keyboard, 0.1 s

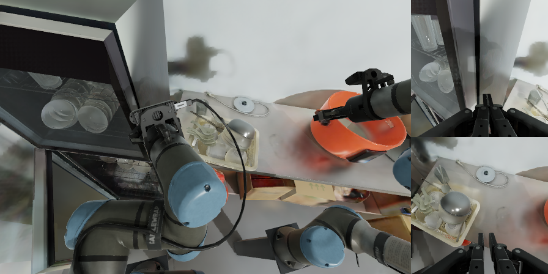R 442 394 380, -11 87 49, 98 1 21, 12. L -118 362 295, -43 43 79, 88 -1 48, 0. Camera 838, 8 82 56, 99 -10 0

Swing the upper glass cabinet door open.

L> a3 w4 x1
